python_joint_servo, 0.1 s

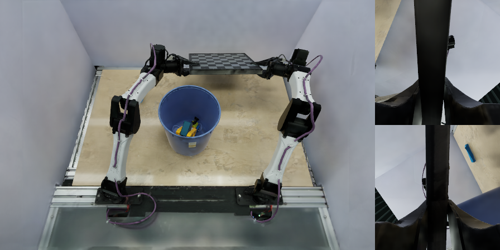R joints -17 131 119 -33 -67 72, 544 -296 243, 53 80 -28, -49 2 -87, 25. L joints -17 140 125 -4 53 -104, 543 -31 238, 30 -93 -21, 53 -2 84, 23. Camera -157 16 958, 48 -1 -88, 0 -100 1
right.servo_j([-0.305, 2.288, 2.079, -0.570, -1.169, 1.248])
right.gripper.move(0.025)
left.servo_j([-0.304, 2.450, 2.174, -0.064, 0.922, -1.821])
left.gripper.move(0.023)

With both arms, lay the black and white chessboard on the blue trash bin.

right.servo_j([-0.275, 2.001, 1.850, -0.301, -1.199, 1.376])
right.gripper.move(0.000)
left.servo_j([-0.272, 2.150, 1.941, 0.049, 0.962, -1.707])
left.gripper.move(0.000)
